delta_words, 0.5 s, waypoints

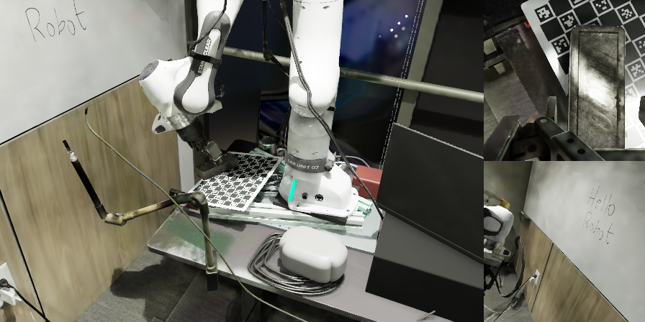R -90 700 1076, 43 89 16, 61 -15 -78, 72. Camera 790, 0 55 84, 100 0 0

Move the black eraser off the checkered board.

R right 12 down 22 away 4 cw 1 tipleft 1 close 1
